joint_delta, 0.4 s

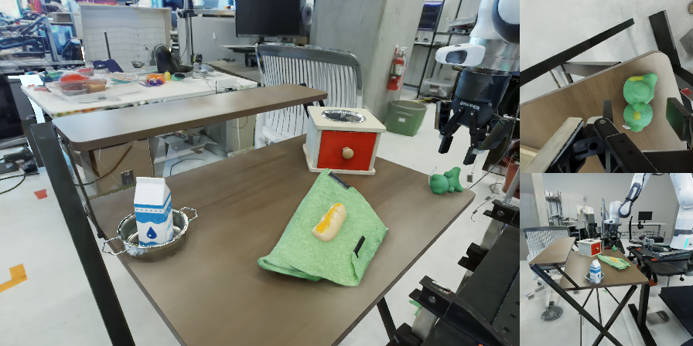R joints -41 26 12 -130 -15 156 -88, 478 -242 74, 1 -2 -100, -96 29 -1, 54. Camera 280 442 312, 68 -57 -46, -62 -78 5

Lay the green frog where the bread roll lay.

R473412536481560422455499
